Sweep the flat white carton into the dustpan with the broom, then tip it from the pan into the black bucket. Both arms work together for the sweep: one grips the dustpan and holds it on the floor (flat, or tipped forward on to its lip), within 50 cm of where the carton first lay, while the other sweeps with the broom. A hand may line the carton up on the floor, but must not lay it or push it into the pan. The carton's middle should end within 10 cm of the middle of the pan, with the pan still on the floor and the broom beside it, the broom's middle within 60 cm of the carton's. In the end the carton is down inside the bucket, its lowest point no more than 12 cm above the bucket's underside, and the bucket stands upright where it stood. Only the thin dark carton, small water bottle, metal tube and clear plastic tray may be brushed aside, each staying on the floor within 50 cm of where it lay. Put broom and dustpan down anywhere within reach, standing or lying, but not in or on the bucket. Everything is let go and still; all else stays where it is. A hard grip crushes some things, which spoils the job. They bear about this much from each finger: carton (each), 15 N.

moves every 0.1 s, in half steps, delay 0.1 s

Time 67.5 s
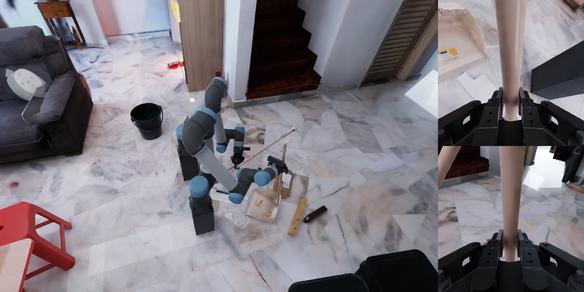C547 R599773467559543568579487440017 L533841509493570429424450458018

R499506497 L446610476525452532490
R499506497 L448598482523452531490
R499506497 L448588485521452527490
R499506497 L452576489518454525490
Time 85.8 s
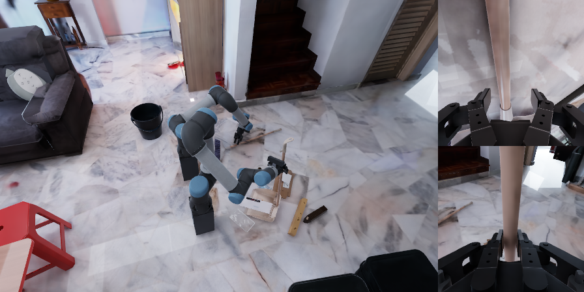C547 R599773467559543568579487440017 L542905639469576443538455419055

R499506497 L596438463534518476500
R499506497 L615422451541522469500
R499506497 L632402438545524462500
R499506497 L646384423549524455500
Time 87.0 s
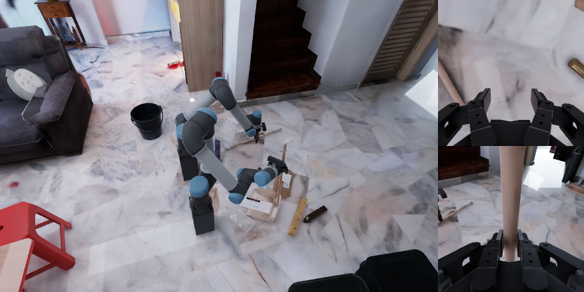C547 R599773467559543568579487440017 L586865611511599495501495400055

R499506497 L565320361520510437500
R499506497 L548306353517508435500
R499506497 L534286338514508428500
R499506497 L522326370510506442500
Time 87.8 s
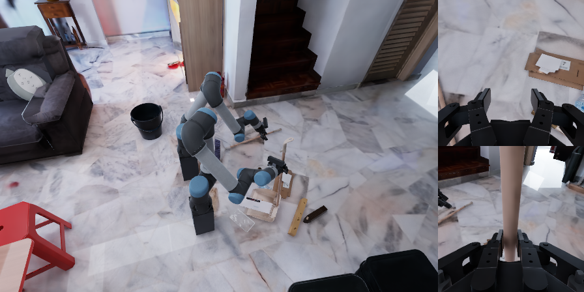C547 R599773467559543568579487440017 L597821578559580505496509401055

R499506497 L451316381491506438500
R499506497 L446334396488504443500
R499506497 L445360414487504452500
R499506497 L451388435488504462500
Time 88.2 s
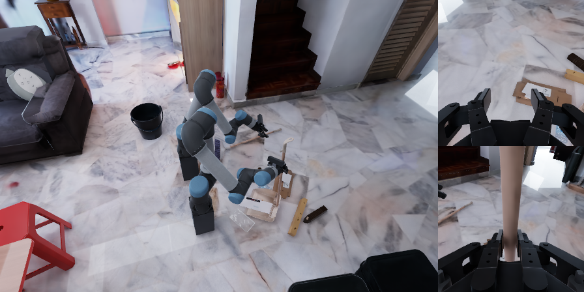C547 R599773467559543568579487440017 L593798563578562502496508400055

R499506497 L461420453491502473500
R499506497 L473450472493502484500
R499506497 L483472482496502491500
R499506497 L489486491
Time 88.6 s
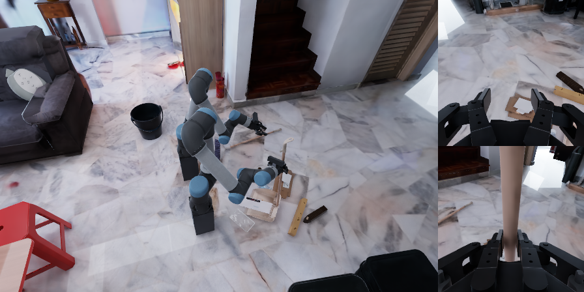C547 R599773467559543568579487440017 L588788557586552498496504400055

R499506497 L494492494
R499506497 L497496498
R499506497 L497498498
R499506497
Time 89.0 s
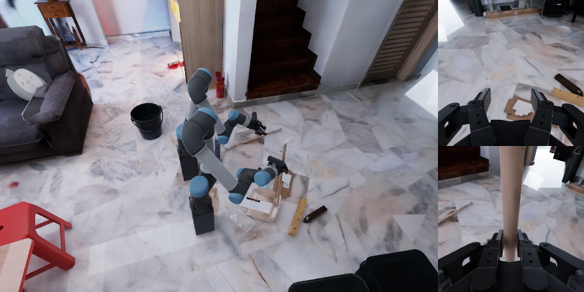C547 R599773467559543568579487440017 L587786557586551498495504400055

R499506497
R499506497
R499506497
R499506497
R499506497
R499506497
R499506497
R502502501
R511494516499500506490
R525478539496498510490
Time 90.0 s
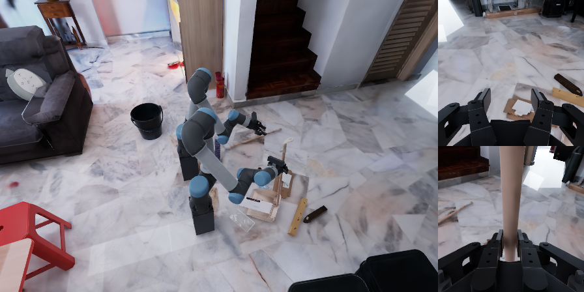C547 R599773467559543568579487440017 L587786556586550498495503400055

R541458570494498513490
R556430603492498514490
R568404638491500515490
R572376673492502514490
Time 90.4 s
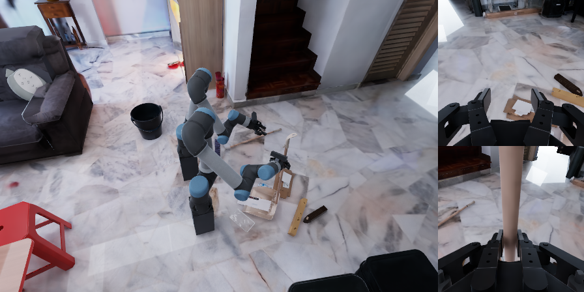C547 R603769475556548568580490441017 L587786556586550498495503400055

R568348706495504511490
R550374667499504506490
R539356688502506504490
R524340705509508501490
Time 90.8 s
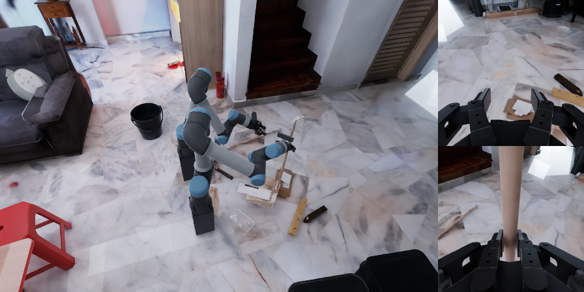C547 R611755496554553566580493440017 L587786556586550498495503400055

R515368667507508500490
R501350689513510498490
R486338698515510498490
R485368658515508498490
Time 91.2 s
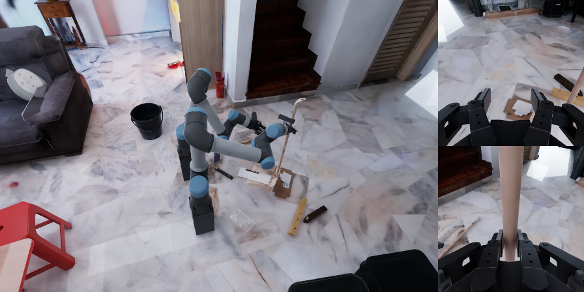C547 R613739518555551566578496438017 L587786556586550498495503400055

R472358664518508497490
R463362656520506498490
R458370644520506498490
R461392617517504499490
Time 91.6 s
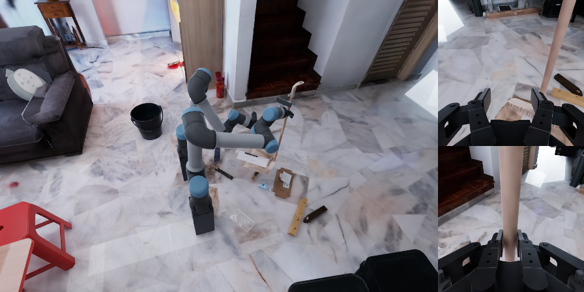C547 R610722538558546567576500435017 L587786556586550498495503400055

R472422579513504498490
R482450548508502498490
R491470525
R497482512
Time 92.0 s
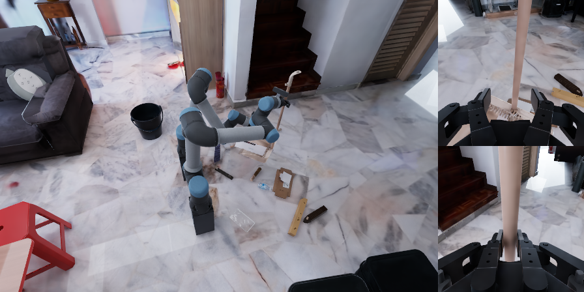C547 R606713549559542569575503434017 L587786556586550498495503400055

R500488504
R501490503
R502492501
R500494500
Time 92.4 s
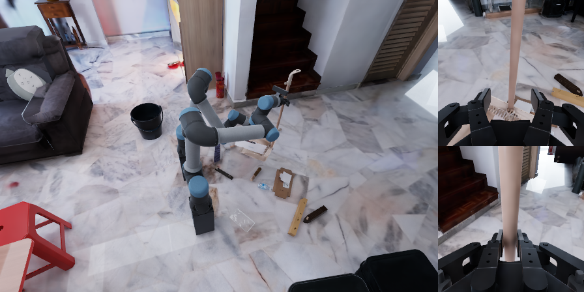C547 R606711550559541569575504434017 L587786556586550498495503400055

hold
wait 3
L516506501500494500500
L550524503502478501500
L591548502503460499500
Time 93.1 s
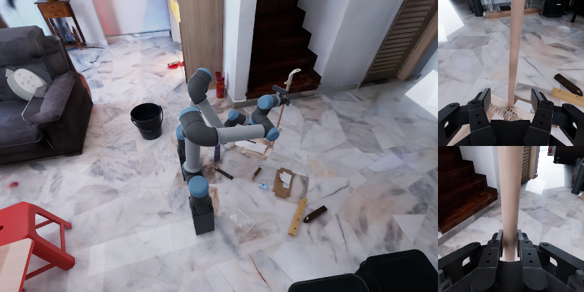C547 R606711550559541569575503434017 L587786556586550498495503400055

L620570499505446496500
L628578494507440493500
L608570492508446491500
L574552491507462493500
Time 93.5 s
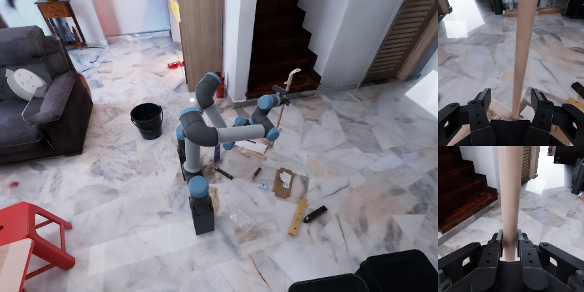C547 R606711550559541569575503434017 L598792557586550513512505401055

L543532491503476495500
L522518495502488497500
L510508495
L505504496
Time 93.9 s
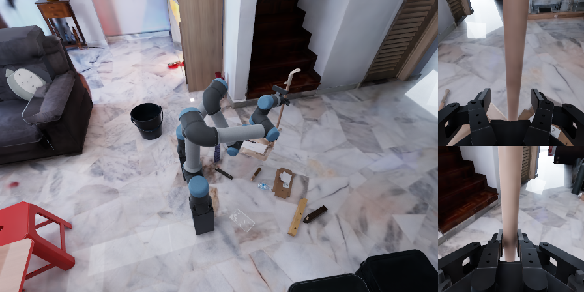C547 R606711550559541569575503434017 L607798556584547528528507404055

hold
hold
hold
hold
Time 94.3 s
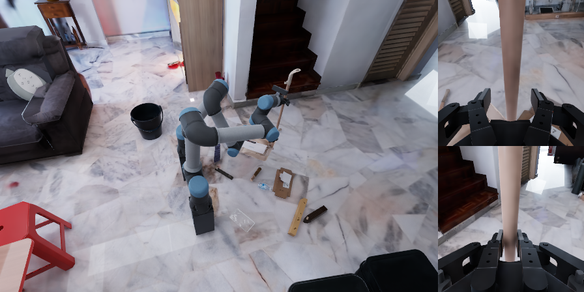C547 R606711550559541569575503434017 L607799556584547529529507404055

hold
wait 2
L499500502500500500479
L497500501500500500479
L497498501500500500460
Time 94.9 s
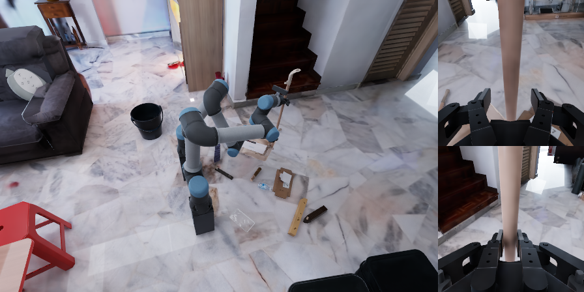C547 R606711550559541569575503434017 L607799556584547528529507404055

L497496501499500502460
L497494501499500502460
L499492502500500500466
L499492502500500500473
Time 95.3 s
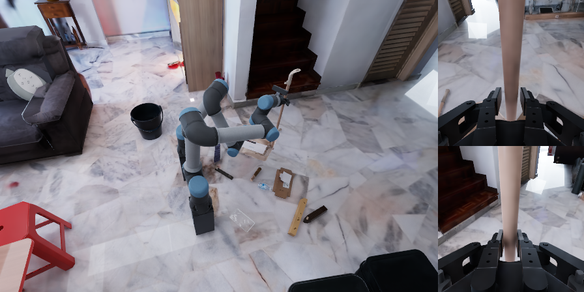C547 R606711550559541569575503434017 L607798556584547528529507404022

L499494502500500500484
L499494502500500500484
L499494502500500500484
L499494502
L499494502
L502496501
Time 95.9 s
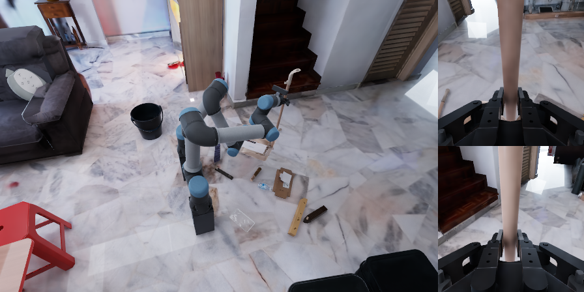C547 R606711550559541569575503434017 L607798556584547528528507404016

L502496501
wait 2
R503504499
R503504499
R503504499
R499498494500500500540
R493494489499500502540
R493494489499500502540
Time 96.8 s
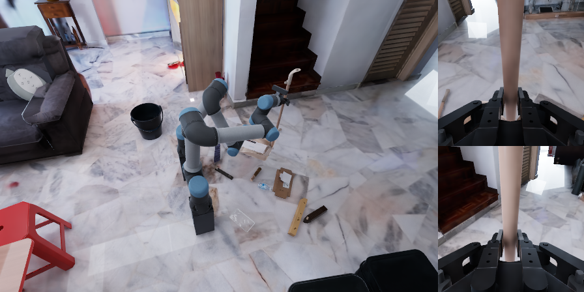C547 R605710550559541569575503434017 L607798556584547528528507404016

R494496491499500502540
R497498493500500500540
R498500496500500500540 L497504501
R498502499500500500530 L497504501
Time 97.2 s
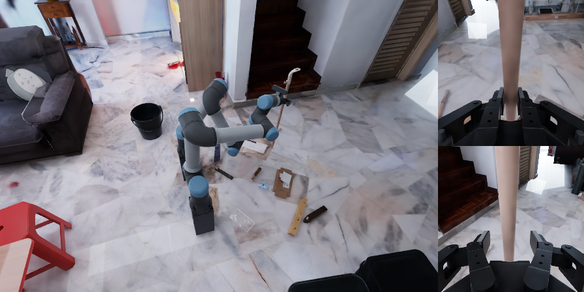C547 R605709549559541569575503434056 L607797556584547528529506404016

R498502499500500500528 L497504501
R498502499500500500518 L497504501
R498500499500500500505 L498504499
hold
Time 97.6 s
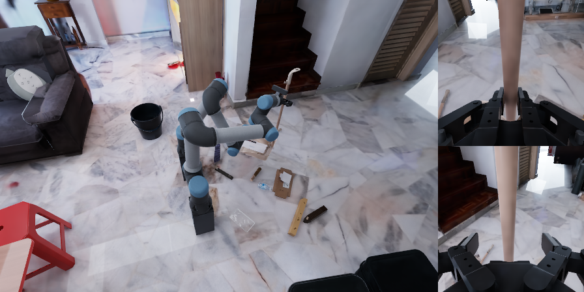C547 R605709549559541569575503434084 L607797556584547528529506404016

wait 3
L499500509
L496494537500494500490
L488486584500486500490
L477476641499476502490
L459466700499466502490
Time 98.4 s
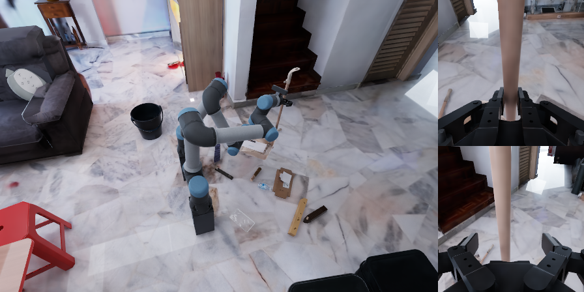C547 R604709549559541569575503434085 L607797560583547530531507405016

L436456756499456502490
L441462713499464502490
L416456747497456501490
L384450779497450501490
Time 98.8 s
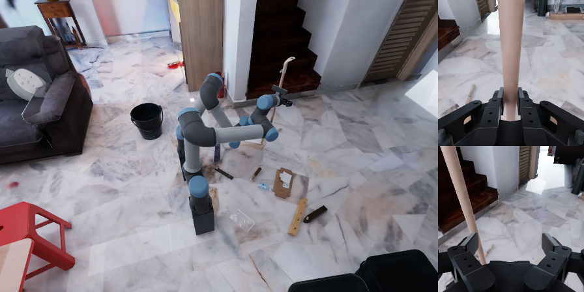C547 R604709549559541569575503434085 L601793585577548542545507411016

L400458727498458499490
L361450767498450499490
L390462698498462499490
L343456739497452501490
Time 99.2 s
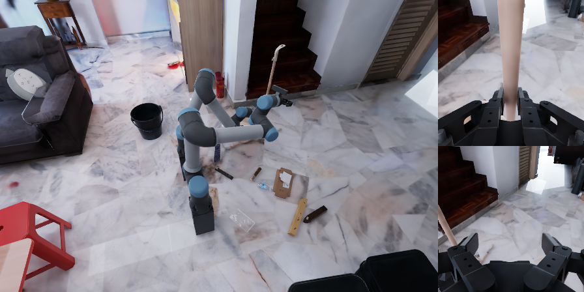C547 R604709549559541569575503434085 L588788615568549555560506421016

L373466683497462501490
L316458725497450501490
L353466670497462501490
L291458709497450501490
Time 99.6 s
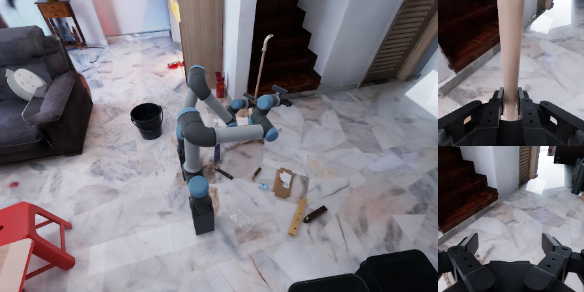C547 R604709549559541569575503434085 L571784640557549566574506433016

L331468659500460500490
L266460689498448499490
L314468641500460500490
L245462665498448499490
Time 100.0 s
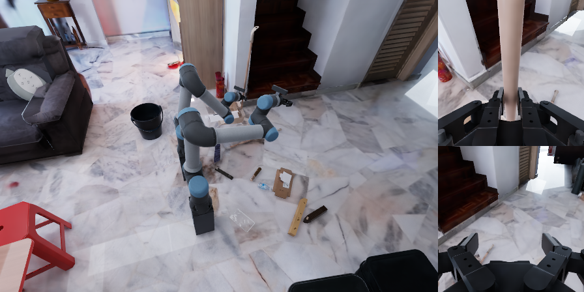C547 R604709549559541569575503434085 L549779662543550575585505448016

L300470623498460499490
L232464638497446501490
L291472599498458499490
L226468606497448501490
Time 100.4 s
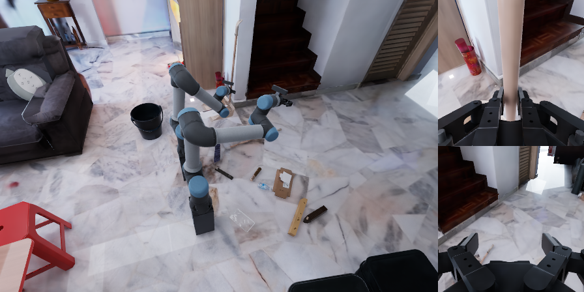C547 R604709549559541569575503434085 L526776677530550581592505462016

L287476575498460499490
L224470574498448499490
L285478551498460499490
L230474542498450499490
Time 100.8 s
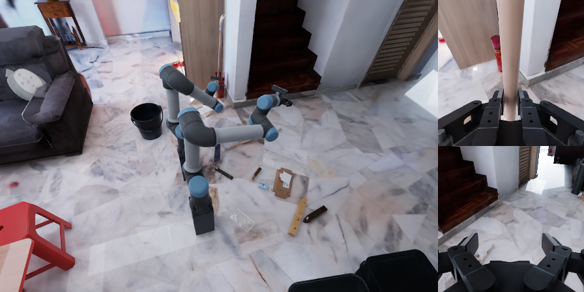C547 R604709549559541569575503434085 L493772690512551585598505483016

L291480526498462499490
L241478516498452499490
L206476497498446499490
L258480492498454499490
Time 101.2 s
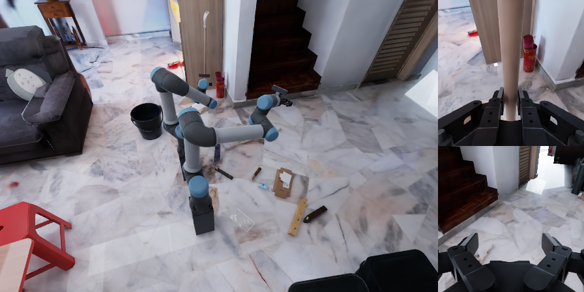C547 R604709549559541569575503434085 L464770694496552585600505502016

L237480474498450499490
L236482455498450499490
L293486459498460499490
L291486446498458499490
